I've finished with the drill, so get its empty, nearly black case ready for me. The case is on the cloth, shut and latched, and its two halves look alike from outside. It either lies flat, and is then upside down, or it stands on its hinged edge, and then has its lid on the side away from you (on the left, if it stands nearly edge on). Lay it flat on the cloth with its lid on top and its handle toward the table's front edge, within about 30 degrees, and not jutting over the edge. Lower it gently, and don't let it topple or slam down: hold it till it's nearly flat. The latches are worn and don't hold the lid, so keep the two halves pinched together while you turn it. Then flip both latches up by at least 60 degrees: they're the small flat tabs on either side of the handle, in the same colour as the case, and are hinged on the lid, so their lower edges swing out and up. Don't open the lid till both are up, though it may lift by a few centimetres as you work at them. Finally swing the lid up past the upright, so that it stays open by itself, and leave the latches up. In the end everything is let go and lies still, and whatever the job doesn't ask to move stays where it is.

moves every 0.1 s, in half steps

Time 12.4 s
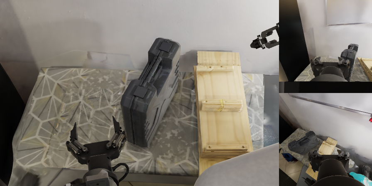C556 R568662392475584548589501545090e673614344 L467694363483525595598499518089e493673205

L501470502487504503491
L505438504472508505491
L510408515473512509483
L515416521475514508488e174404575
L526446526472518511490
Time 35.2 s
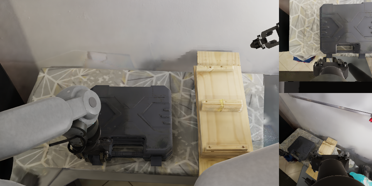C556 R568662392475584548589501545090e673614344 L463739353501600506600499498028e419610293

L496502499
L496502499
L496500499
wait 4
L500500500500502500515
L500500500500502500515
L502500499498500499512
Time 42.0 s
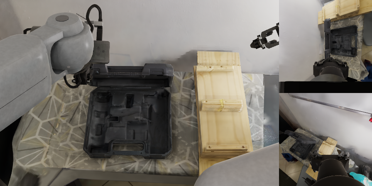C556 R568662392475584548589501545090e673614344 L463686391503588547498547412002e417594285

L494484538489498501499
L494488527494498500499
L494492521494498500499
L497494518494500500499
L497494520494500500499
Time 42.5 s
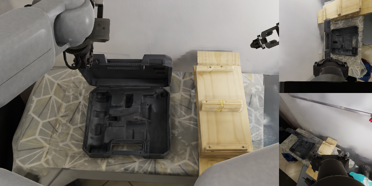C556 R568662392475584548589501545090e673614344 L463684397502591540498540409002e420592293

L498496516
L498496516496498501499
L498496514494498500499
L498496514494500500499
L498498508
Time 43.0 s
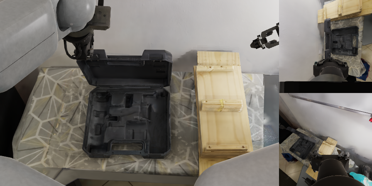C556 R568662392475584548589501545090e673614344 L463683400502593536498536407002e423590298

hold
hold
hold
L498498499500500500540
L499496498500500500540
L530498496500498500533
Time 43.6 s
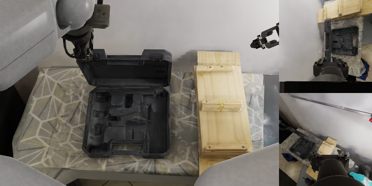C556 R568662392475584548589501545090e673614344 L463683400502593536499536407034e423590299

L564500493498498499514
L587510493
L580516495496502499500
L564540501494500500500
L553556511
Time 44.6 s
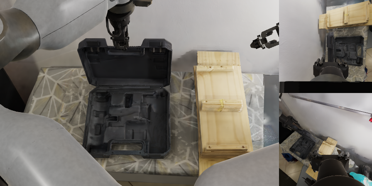C556 R568662392475584548589501545090e673614344 L483688416502596527498528404042e440592323

L496496574496498501500
L496502572494498500500
L495506576494498500500
L494512573
L494516573
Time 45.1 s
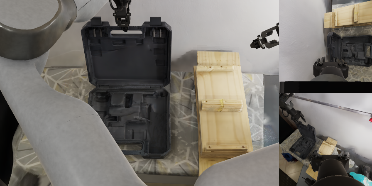C556 R568662392475584548589501545090e673614344 L484689433502597523498523403042e454596335

L495514548
L494510527
L494474498
L498444477e469478479
L499434450506500500508e432468454
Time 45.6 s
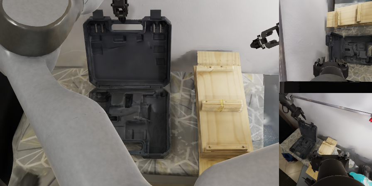C556 R568662392475584548589501545090e673614344 L482683435501597524500524403043e455596335

L505446431511502499508
L508470405513504499519
L513484394517504499515
L512494383517504499523
L514492383516506500516
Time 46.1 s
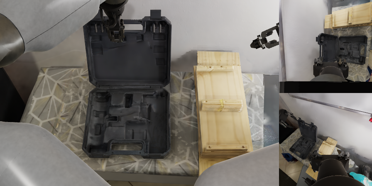C556 R568662392475584548589501545090e673614344 L481676413501593538501538407070e433591314

L513490385516506500523
L512492385517504499516
L510498426509504498510
L512502470
L505500497
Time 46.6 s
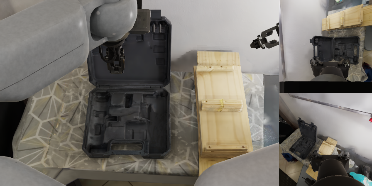C556 R568662392475584548589501545090e673614344 L482675396502589546500546411089e423592299

hold
hold
hold
hold
hold
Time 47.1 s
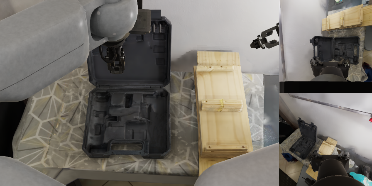C556 R568662392475584548589501545090e673614344 L482675396502589546499546411089e423592299

hold
hold
hold
hold
hold
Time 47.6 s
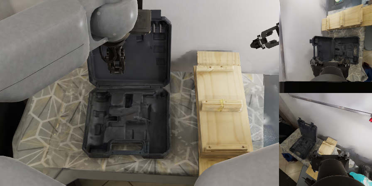C556 R568662392475584548589501545090e673614344 L482675396502589546499546411089e423592299

hold
hold
hold
hold
hold
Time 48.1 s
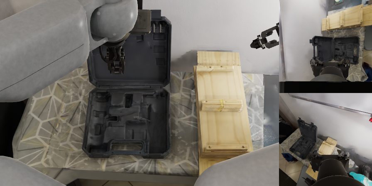C556 R568662392475584548589501545090e673614344 L482675396502589546499546411089e423592299

done
